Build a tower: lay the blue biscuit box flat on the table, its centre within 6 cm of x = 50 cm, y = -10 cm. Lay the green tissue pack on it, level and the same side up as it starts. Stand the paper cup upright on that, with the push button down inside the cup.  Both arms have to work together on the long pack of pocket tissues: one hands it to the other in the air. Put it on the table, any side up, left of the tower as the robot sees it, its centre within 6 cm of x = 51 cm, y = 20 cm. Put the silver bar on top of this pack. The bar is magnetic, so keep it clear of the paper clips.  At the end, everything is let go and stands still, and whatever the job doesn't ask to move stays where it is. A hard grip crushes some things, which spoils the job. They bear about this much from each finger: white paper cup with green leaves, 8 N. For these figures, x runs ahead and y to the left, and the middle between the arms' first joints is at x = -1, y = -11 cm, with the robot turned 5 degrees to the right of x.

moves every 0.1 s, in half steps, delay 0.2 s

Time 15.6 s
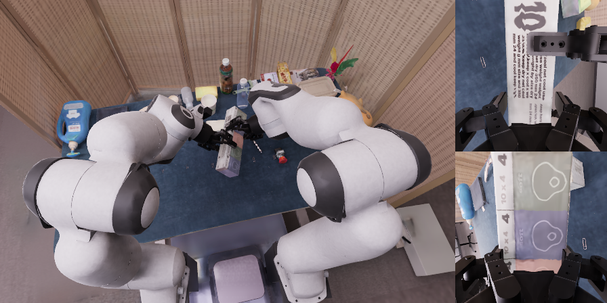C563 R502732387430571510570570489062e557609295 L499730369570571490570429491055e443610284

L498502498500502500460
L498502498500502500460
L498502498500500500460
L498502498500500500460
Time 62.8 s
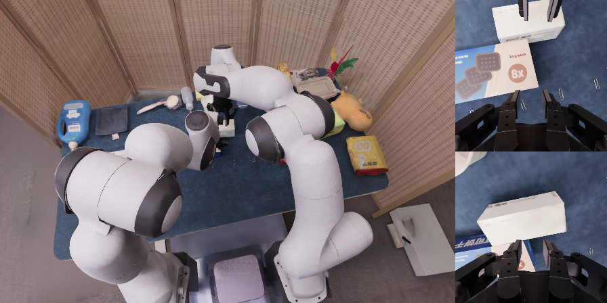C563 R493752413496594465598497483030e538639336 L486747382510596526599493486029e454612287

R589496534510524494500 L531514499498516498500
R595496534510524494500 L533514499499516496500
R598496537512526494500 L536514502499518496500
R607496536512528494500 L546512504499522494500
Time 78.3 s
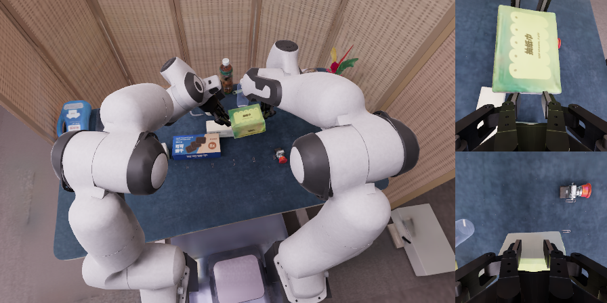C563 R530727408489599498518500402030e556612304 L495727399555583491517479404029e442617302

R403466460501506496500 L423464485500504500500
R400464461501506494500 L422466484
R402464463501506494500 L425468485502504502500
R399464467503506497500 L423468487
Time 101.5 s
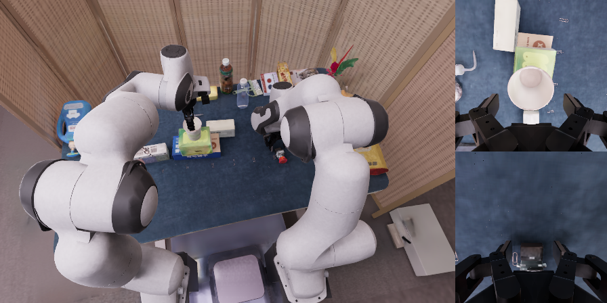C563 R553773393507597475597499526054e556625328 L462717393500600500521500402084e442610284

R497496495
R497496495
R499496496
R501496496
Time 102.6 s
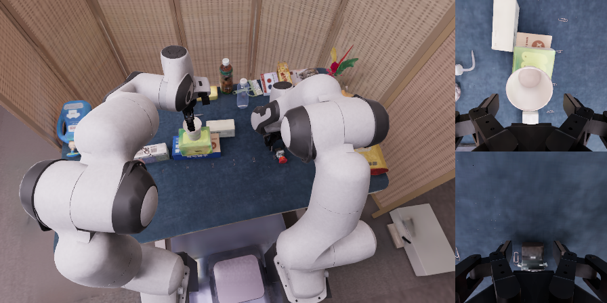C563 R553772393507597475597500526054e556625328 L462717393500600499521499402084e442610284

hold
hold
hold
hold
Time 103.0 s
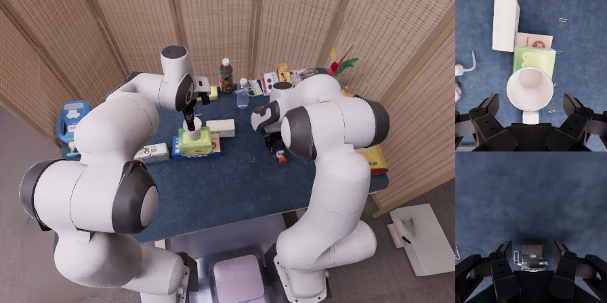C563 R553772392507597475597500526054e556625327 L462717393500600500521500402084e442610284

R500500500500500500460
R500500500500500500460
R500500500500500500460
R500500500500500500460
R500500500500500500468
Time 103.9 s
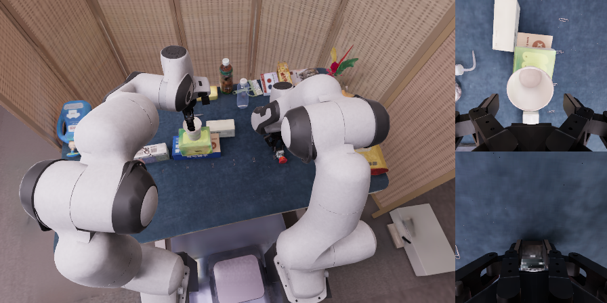C563 R553772392507597475597500526026e556624327 L462717393500600500521500402084e442610283

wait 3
R498474502 L478498489
R498448502 L457494480
R487422501504502499490 L436490467
R477402501510504500490 L421486460
R469394499513506499490 L414484454
R455402492519508498490 L411484451
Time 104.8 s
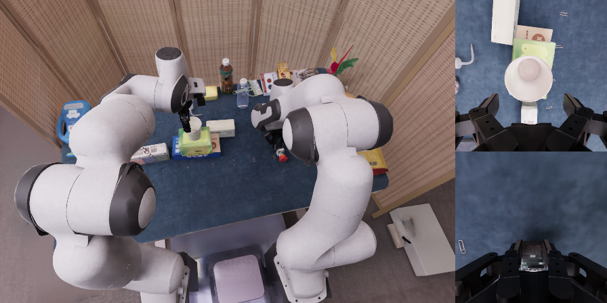C563 R552765394507597477597500526026e557621323 L455717390499600499522500403084e441609280

R441412487525512497490 L411484449500506498500
R434422483530512496490 L415484448500506498500
R429434486533512497490 L415484448500506498500
R429440488536512496490 L415484448500506498500
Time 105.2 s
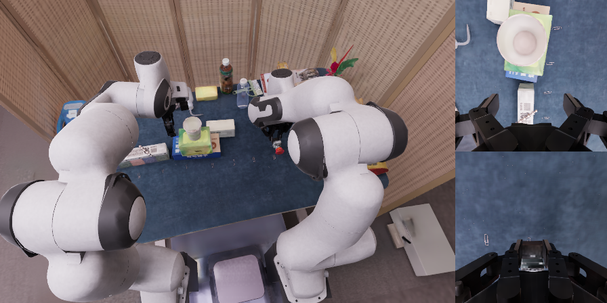C563 R544751395505599486597498522026e557615312 L441715384499600500523500403084e438608273

R434444491536512494490 L417484449498506498500
R436446492538514494490 L416484446498506498500
R434446493538514494490 L416484446498506498500
R436446494538512496490 L418486447498506498500
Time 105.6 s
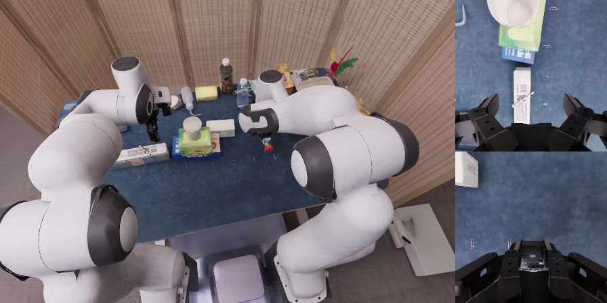C563 R533743394506600502599494516026e556611301 L428713378499600501523501403084e436607266

R433444495540512497490 L418484445497506497500
R431444497539512499490 L418484445497504497500
R431444497539512499490 L420484447497504497500
R429444496537512500490 L418484447497506497500
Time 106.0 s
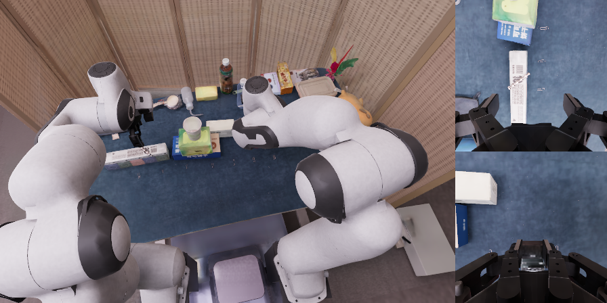C563 R523735394508598519599490509026e556609294 L415711372499600501523501403084e434607260

R427444498539512501490 L418484447497506497500
R429444498537512500490 L420486447497506497500
R425442497539512501490 L420486447497506495500
R422440499541512501490 L420486447497506495500
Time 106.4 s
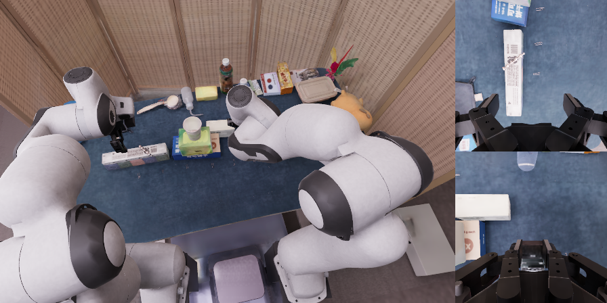C563 R513727395511593535599488501026e556608288 L402709365498600501523501403084e433607256

R428444502538512503490 L427486451497506495500
R427440506538512503490 L438488457498506498500
R428436510539514501490 L451488464498506498500
R431438513537514500490 L463490471497506497500
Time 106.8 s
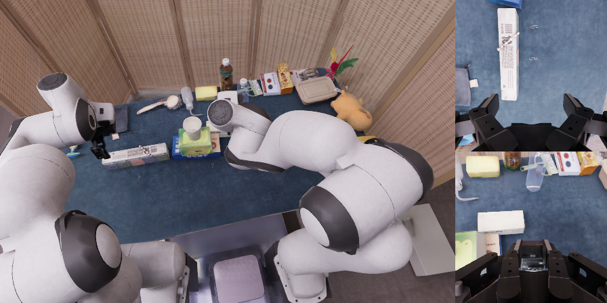C563 R502719393512585551599489495026e555607284 L390708359498600501523501403084e433608252

R427436514537514498490 L478494479497504495500
R423434513539514499490 L489496485497504495500
R425438514537512500490 L496498491497506495500
R419438514539512501490 L500498492497506497500
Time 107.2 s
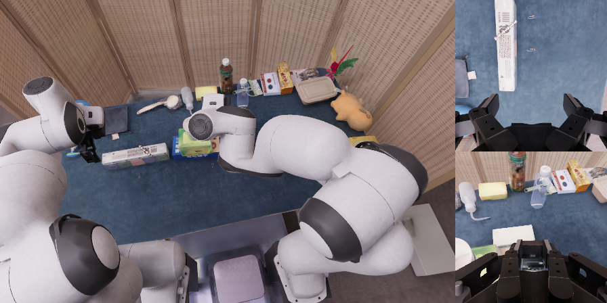C563 R492711393517575563598489486026e553607281 L385707356498600501523502403084e433608251

R414440516540512503490 L500498492497506497500
R416446516536512502490 L499496496
R410448517538512503490 L498496498
R408446518538512503490 L500494502
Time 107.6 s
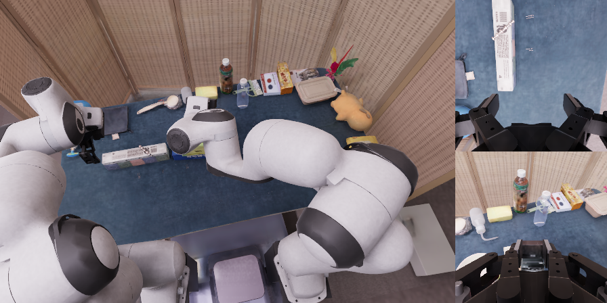C563 R483701393522563575597491479026e551608282 L385707355499600500521500402084e432608251

R412452519536510504490 L501496504
R414478519534508504490 L501496504
R419502521532508503490 L501498504
R428520521530508505490
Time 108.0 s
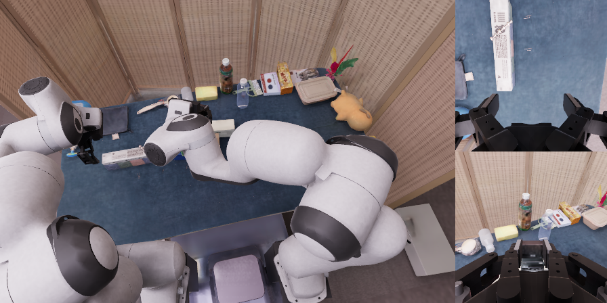C563 R473694393527550583596494473026e547609286 L385707355500600500520500402084e432608250

R436526518523506505490
R449528517517504506490
R461522518513502505490
R470518516511500505490
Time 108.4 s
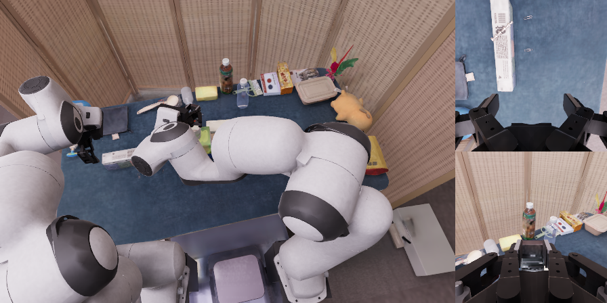C563 R467697394530541586595497469026e542611294 L385706355500600500520500402084e432608250

R474514515509498504490
R477512513509498504490
R477512511509498504490
R477512511509498504490
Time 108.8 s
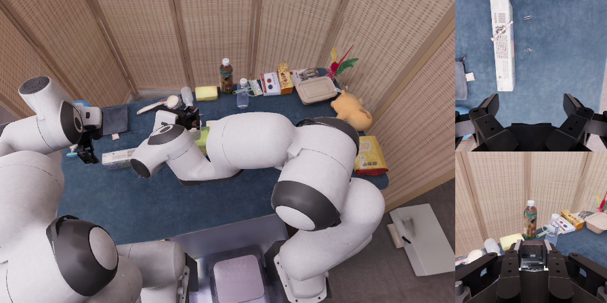C563 R466701394530541586595497468026e540613297 L385706355500600500520500402084e432608250

R477508509509498504490
R477502509509498504490
R477498509509498504490
R477496509511498505490
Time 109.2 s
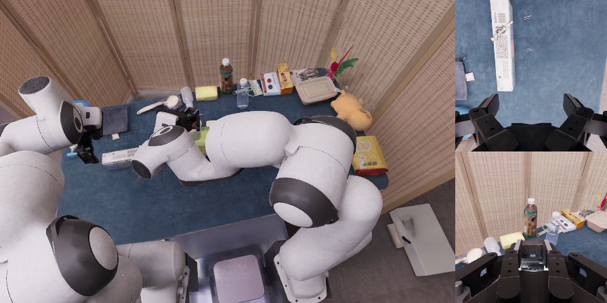C563 R466703394530541586595497468026e539613298 L385706355500600500520500402084e432608250

R477494509511498505490
R479496510509498504490
R482498508507500504490
R488500508
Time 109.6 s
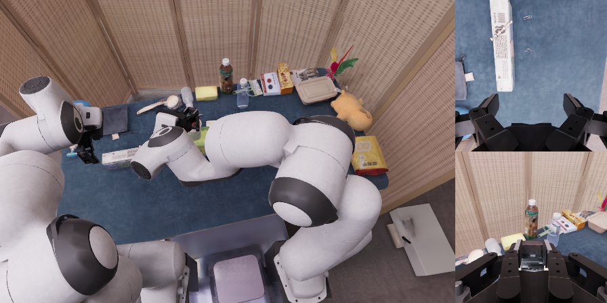C563 R464702395530539587595499469026e538614299 L385707355500600500520500402084e432608251

R494500507
R499500504
hold
hold
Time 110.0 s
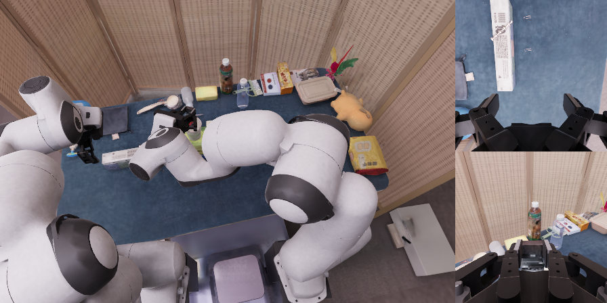C563 R463703396529538588595500468026e537615300 L385706355500600500520500402084e432608251

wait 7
R502516498
R502534498
R502554498
R502570498
R500578500
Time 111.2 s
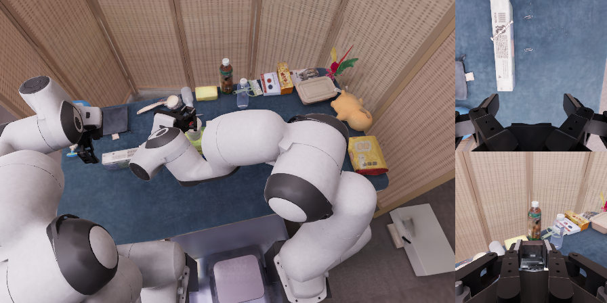C563 R463704396529537588595501468026e536615302 L385706355500600500520500402084e432608251

R500580500
R500568502
R500554502
R498538502
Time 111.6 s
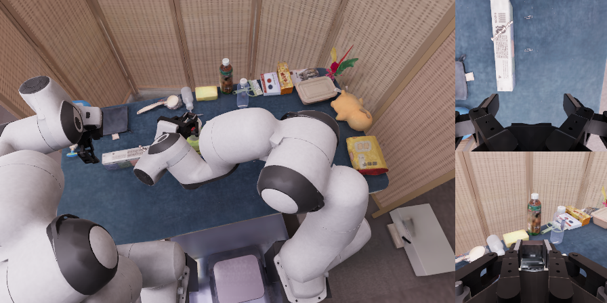C563 R463715395529538588595500468026e534618306 L385706355500600500520500402084e432608251

R498526502
R498516502500500500517
R497510503500500500517
R497508503500500500517
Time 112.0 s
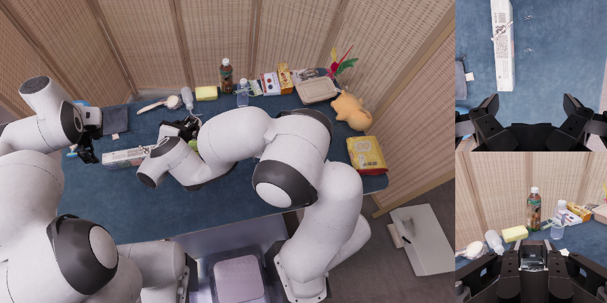C563 R463719395530538588595500468026e532619308 L385706355500600500520500402084e432608251

R497508503500500500511
R495508503
R497510503
R498508502
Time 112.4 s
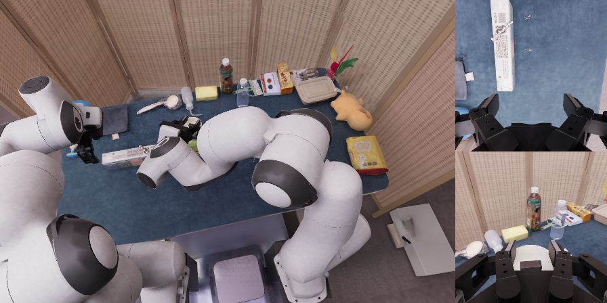C563 R463719395530537588595500468044e532620308 L385706355500600500520500402084e432608251

R498506502
R498504502
hold
hold
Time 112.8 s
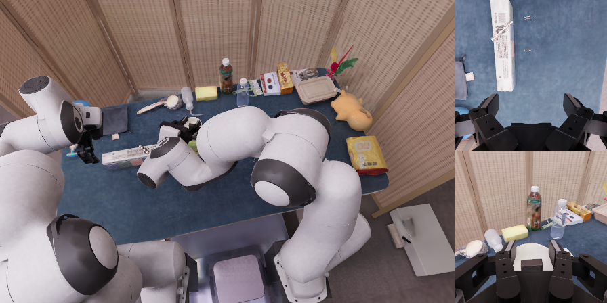C563 R463720396530538588595500468044e532620309 L385706355500600500520500402084e432608251

hold
R499480496
R498462491
R494440474
R492422455
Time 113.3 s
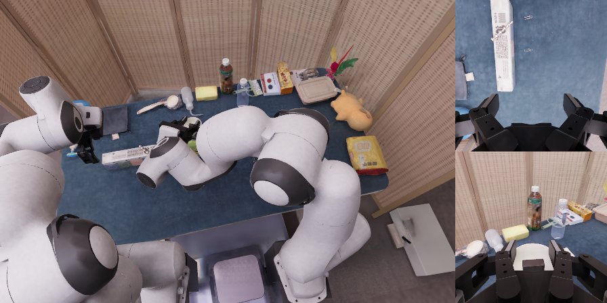C563 R462719396529537588595500468044e532620308 L385706355500600500520500402084e432608251

R489414432
R488410415
R494422419
R500438428
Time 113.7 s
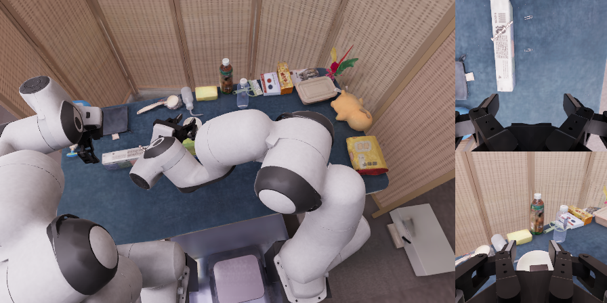C563 R458709391529536589595502469044e533617303 L385706355500600500520500402084e432608251

R511464451495500495500
R521484470495502495500
R527498481495502495500
R526502485493502494500
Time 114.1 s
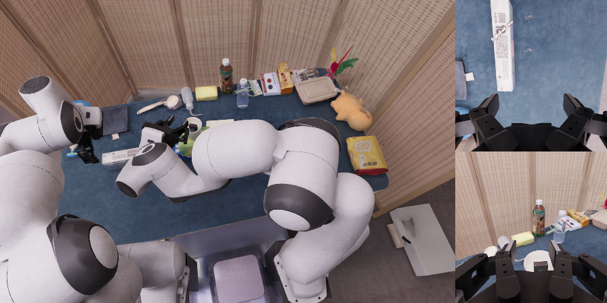C563 R455701383528536589595503469044e535615298 L385706355500600500520500402084e432608251

R524502485493502496500
R523500487495502497500
R519498488
R514496493
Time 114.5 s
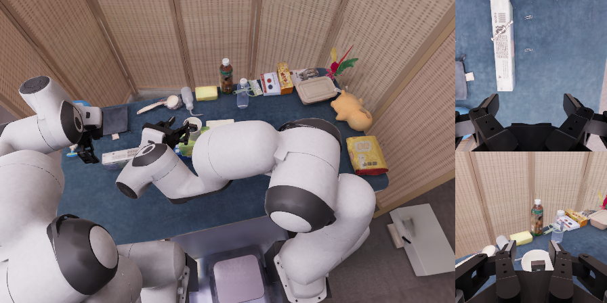C563 R456701382529537588595501468044e535614297 L385706355500600500520500402084e432608251

R507498495
hold
R498502502
R496504501
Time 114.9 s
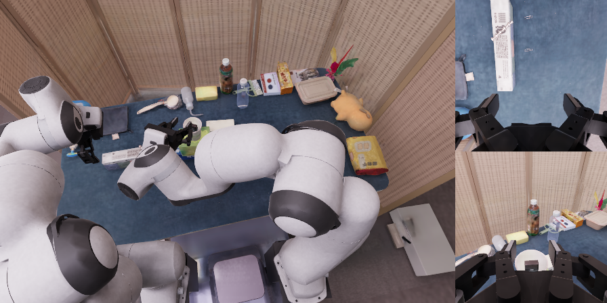C563 R459700381530537588595500468044e536613295 L385706355500600500520500402084e432608251

R496504501
R496504501
R496502501
hold
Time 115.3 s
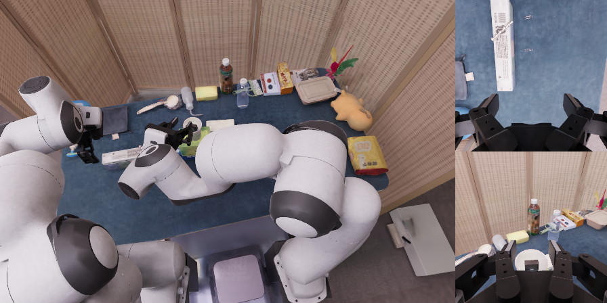C563 R459701381529537588595500468044e537613295 L385706355500600500520500402084e432608251

hold
hold
hold
hold
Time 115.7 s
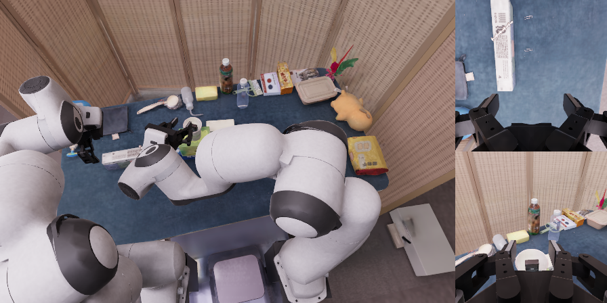C563 R458701381529537588595500468044e537613295 L385706355500600500520500402084e432608251

hold
hold
hold
hold
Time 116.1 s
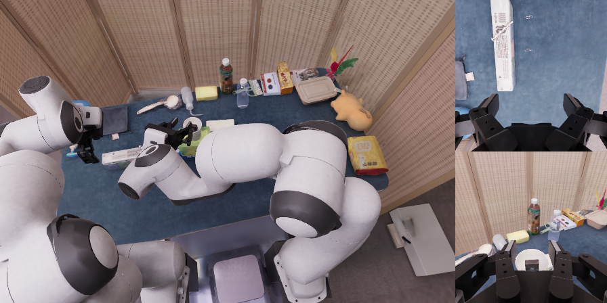C563 R458701381529537588595500468044e537613295 L385706355500600500520500402084e432608251

hold
hold
hold
hold
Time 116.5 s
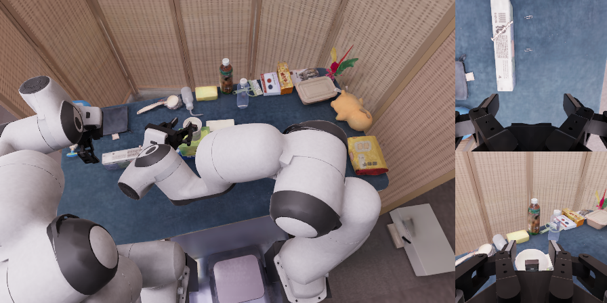C563 R458701381529537588595500468044e537613295 L385706355500600500520500402084e432608251

done
